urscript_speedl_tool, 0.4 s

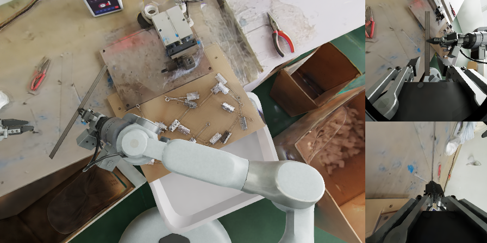R -305 839 142, -69 62 38, -54 -79 29, 2. L -416 755 88, 71 68 19, 69 -62 -38, 45. Camera 918, 0 99 13, 100 0 0

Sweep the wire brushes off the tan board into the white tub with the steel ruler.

speedl(in_tool([-0.095, -0.075, -0.069, 0.45, -0.38, 0.48]), a=5) # right
rq_move(255) # right
speedl(in_tool([-0.002, -0.001, 0.001, 0.00, -0.01, -0.01]), a=5) # left
rq_move(135) # left
